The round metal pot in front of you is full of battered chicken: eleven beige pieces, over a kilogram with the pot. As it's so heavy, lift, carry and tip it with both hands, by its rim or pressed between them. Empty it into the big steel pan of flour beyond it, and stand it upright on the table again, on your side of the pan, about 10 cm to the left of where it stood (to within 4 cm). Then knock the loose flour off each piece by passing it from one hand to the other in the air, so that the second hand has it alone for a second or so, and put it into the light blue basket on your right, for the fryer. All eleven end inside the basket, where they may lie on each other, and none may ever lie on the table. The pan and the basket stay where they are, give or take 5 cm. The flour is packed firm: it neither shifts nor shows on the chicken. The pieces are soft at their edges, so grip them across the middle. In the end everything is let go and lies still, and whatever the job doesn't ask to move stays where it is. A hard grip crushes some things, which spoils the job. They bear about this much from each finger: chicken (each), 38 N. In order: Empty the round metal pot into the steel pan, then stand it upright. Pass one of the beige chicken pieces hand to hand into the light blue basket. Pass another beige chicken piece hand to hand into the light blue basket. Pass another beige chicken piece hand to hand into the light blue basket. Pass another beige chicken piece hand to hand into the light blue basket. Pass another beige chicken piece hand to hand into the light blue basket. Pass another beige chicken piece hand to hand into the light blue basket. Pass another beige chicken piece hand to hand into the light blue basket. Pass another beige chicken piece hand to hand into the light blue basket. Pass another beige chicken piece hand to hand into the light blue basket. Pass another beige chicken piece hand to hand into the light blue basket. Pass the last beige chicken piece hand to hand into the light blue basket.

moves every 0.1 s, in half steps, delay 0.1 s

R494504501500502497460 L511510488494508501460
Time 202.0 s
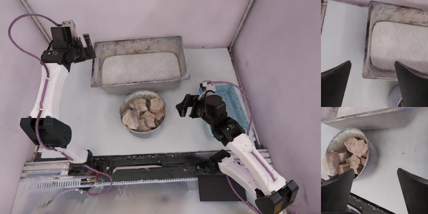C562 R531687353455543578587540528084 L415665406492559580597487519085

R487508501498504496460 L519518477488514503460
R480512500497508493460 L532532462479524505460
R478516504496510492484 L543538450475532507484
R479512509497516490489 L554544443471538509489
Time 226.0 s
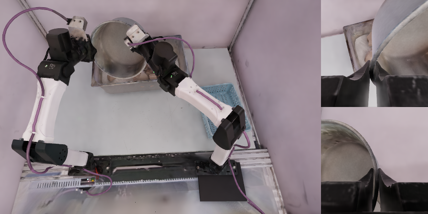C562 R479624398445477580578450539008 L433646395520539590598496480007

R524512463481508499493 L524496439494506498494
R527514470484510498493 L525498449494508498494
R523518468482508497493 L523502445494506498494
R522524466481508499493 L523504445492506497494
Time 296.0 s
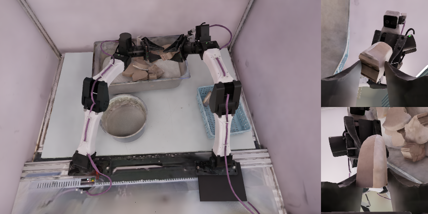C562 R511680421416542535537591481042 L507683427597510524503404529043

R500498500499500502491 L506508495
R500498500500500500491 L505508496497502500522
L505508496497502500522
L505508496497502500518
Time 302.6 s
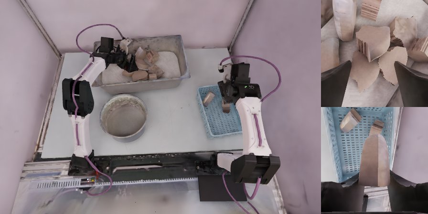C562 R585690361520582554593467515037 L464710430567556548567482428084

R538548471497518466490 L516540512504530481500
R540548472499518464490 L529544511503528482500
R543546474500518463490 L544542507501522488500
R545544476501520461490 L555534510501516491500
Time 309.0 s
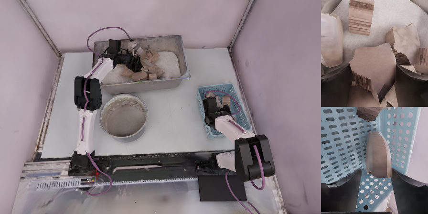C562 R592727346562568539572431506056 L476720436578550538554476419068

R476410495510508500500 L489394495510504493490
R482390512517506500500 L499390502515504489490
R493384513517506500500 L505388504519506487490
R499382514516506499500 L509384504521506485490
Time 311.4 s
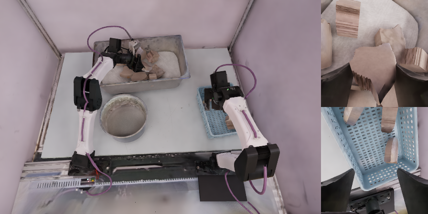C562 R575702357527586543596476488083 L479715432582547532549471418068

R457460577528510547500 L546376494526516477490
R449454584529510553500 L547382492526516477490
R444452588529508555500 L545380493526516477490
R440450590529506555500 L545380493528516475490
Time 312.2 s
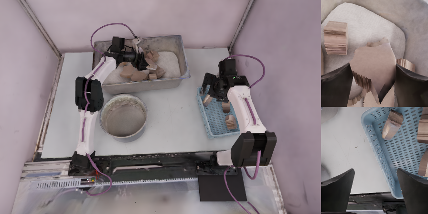C562 R562699372490587548594524477083 L487709430588538529541470414068

R437438595526500560500 L540378489528516475490
R437436595526500560500 L541380488526516477490
R437432595524498559500 L539378486526516477490
R438432593524496559500 L539380486526516477490
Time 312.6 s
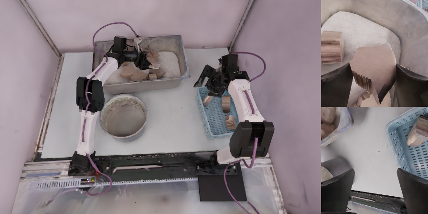C562 R553696382465579551581553474083 L492706430590533527537470412068

R438430593522494558500 L539378486526516477490
R439428592522492558500 L537380487526516477490
R439426592521490557500 L535382486528516478490
R438424589521488557500 L535382486528516478490
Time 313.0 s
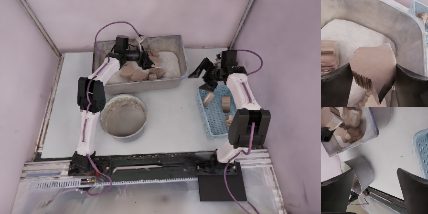C562 R544694392445567550564572474083 L496703429593529525533470410068

R440424587520486554500 L536382484528516478490
R440424583519484553500 L536382484526518477490
R438424579517482552500 L537384482526518477490
R439422577515480551500 L536384484526516477490
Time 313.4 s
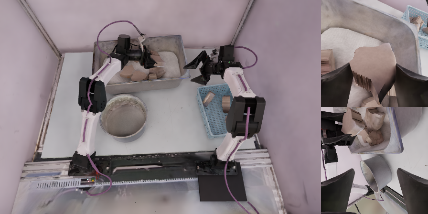C562 R538691401430553548547584474083 L499701428594524522529471409068

R436424572515476548500 L535386486528516478490
R434426564514474545500 L532390486527516480490
R444432546516476536500 L527396487526514482490
R453436535516478529500 L524398490526514482490
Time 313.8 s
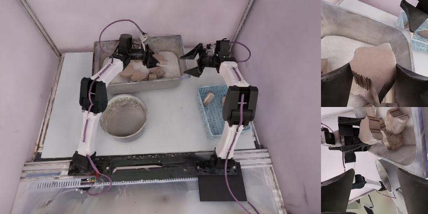C562 R531688412417538542529592474083 L503697426596520520525472407068

R462438529517480524500 L520400492526512482490
R465440529518482520500 L520402492524512483490
R467448525517484517500 L519408491523512485490
R469454519516486516500 L519412491523512485490
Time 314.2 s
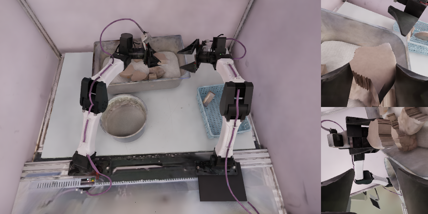C562 R527685417411528536520595474083 L504695426597517518522472407068

R473458513516488512500 L517416493522510486490
R476458512517488510500 L515420493522510486490
R475456514517488510500 L515422493522510486490
R474456518519488511500 L515422493522510486490
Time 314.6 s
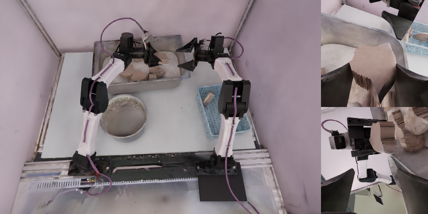C562 R525684418409524533515595473083 L506693426597515517521473406068

R476462512519488508500 L515424493521510488490
R480466508518490506500 L513426492521510488490
R485466504519492504500 L512428494519510487490
R486466502519494504500 L511430495518508488490
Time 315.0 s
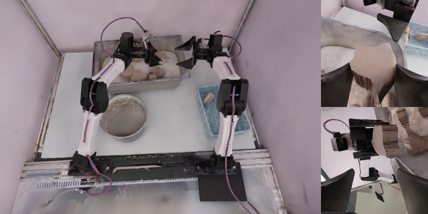C562 R524683420407521530513595473083 L506692425598514517520474406068

R486466502519494501500 L509432494518508488490
R486468502519494501500 L508440496517506490490
R489472502517496500500 L506456495515506493490
R492482501514496501500 L502474497508502496490
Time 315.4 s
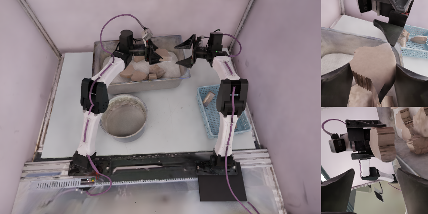C562 R523680420406519530512597477083 L507686425598509515517478404068

R497494500507498500500 L500482497
L497488500
L497494500
L497494500
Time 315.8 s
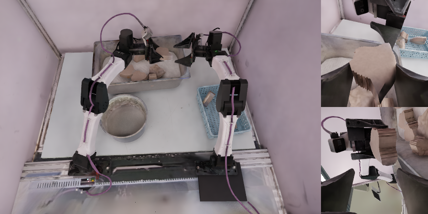C562 R522678420406517529512597481083 L508684425599507514515481403068

L498494499
L497496500
L497496500
L497496500
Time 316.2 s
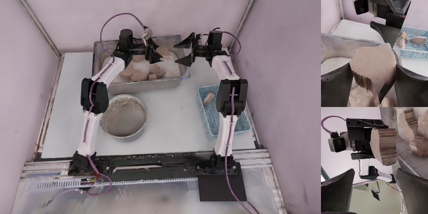C562 R522678420406517529512598482083 L508684425599507514515481403068

L497496500
hold
hold
L499506502
L499510502
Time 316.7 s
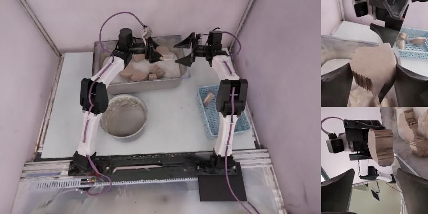C562 R522678420406517529512598482083 L508682425599507514515482403068

L500510500
L500510500
L500510500
L500508500
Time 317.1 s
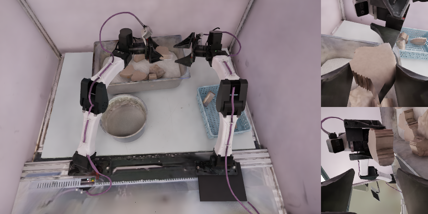C562 R522678420406517529512598482083 L508683425599507515516481403068

L500506500
L500504500
hold
R493508500492504497500
R486514499486506495500
R473524500479508492500
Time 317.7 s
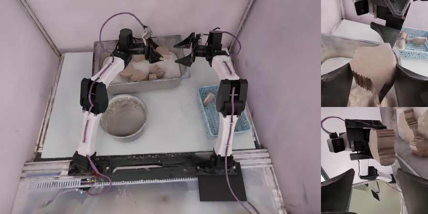C562 R522679420406517529512597481083 L508683425599508515516481403068

R458528500474508491500
R439528506479506492500
R429528513482504494500
R426532521485504497500
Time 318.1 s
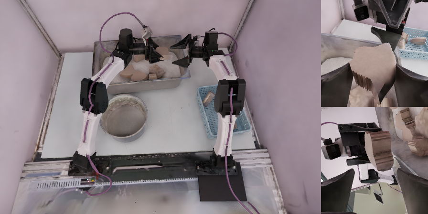C562 R516681421407522529515596475083 L508683425599508515516481403068

R428532525488506499500
R442526522491506499500
R452514522497506500500
R472500519500506500500
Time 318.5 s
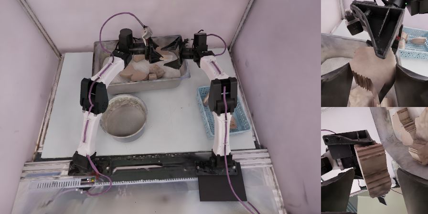C562 R505687423407526527517593468083 L508683425599508515516481403068

R485494514503506500500
R492492511503504500491
R493494507502504501491
R493496507502504501482
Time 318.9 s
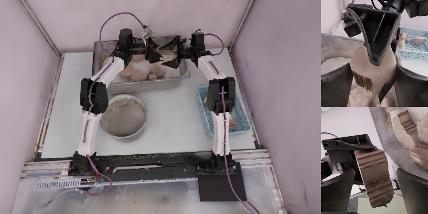C562 R504686424408526529516594469078 L508683425599508515516481403068

R492500504500504500482
R493502503500502500482
R493502500500500500482
R496502499500500500482
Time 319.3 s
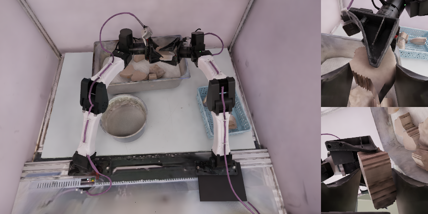C562 R504686425408525530516594469055 L508683425599508515516481403068

R497504498500500500482
R497504498500500500482
R497504498500500500482
R498504496497500500491
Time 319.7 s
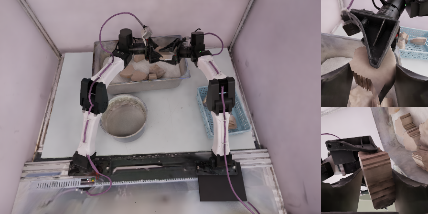C562 R504686425408525531515594470050 L507683425599508515516481403068

R498504496497500500491
R498504496497500500491 L501502498499502502517
R498504496 L501502498500502500517
R498502496 L503498500502502501515
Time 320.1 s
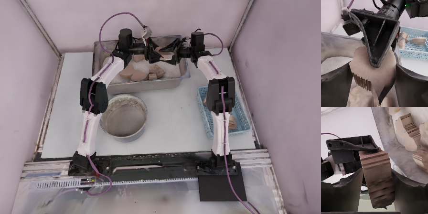C562 R504686425408525531515594469045 L507684425599508515516480403076

R501494498500498500482 L503498500
R509490501500500500491
R510490503500500500482
R510488503502500501491
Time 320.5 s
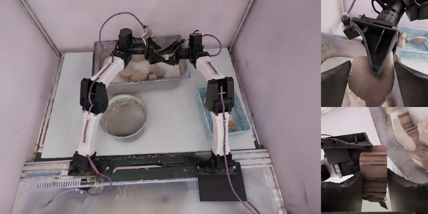C562 R502688424408526530516593468039 L507683425599508515516481403084

R508488503504500501491
R506486502504498501491 L490506500
R506486502 L480508498
R520482497 L456506496
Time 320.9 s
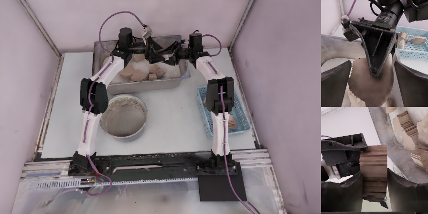C562 R502687424408526530516593467039 L507682425599508514515482403084

R534486490 L435506490
R554488483506498492490 L419500489496496502500
R569482476509500484490 L406484494499490502500
R577476465513498475490 L411480497497480508500
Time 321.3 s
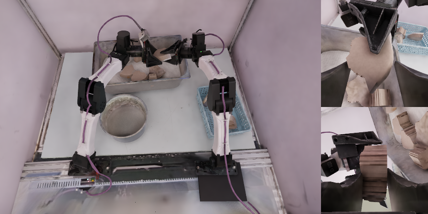C562 R509689424409528530518593467038 L500687423599510514516477404084

R576462453519494470490 L425490495492472514500
R569452446525492466490 L436508496486464522500
R567456442524492463490 L440528501480456528500
R569470439521494461490 L437540506475450531500
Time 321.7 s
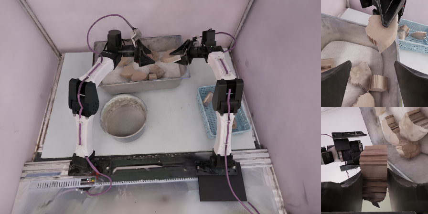C562 R519686421412537531529592474038 L493685422596516522526476406084

R570482437518494461490 L433548508474448533500
R573490437516496460490 L428550507474448533500
R571490435515494462490 L427548506474446533500
R570490434515494462490 L428546505474446533500
